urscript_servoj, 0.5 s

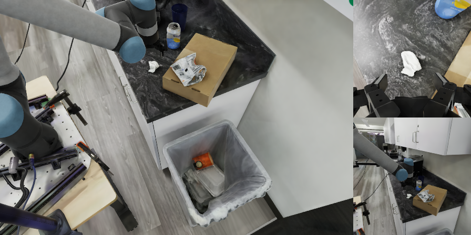R joints -192 -73 115 -136 -81 -66, 556 64 104, 10 15 -98, 82 -57 0, 76. Camera 207 -575 781, 31 41 -86, 80 -60 0
servoj([-3.3436, -1.2719, 2.0074, -2.3784, -1.4063, -1.1553])
rq_move(26)

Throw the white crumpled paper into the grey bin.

servoj([-3.3162, -1.1156, 2.0228, -2.5515, -1.4079, -1.1275])
rq_move(25)
